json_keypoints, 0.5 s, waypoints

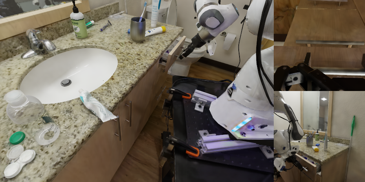R 498 124 -106, 18 45 -87, -94 35 -1, 88. Camera -339 295 355, 69 9 -71, 18 -98 4
{"arm": {"points": [476.3, 69.8, -1.4, 548.6, 105.5, -105.6, 447.1, 143.0, -106.8]}}

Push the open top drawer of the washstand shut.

{"arm": {"points": [504.0, 133.4, -7.3, 578.7, 180.2, -105.1, 476.6, 216.0, -106.0]}}
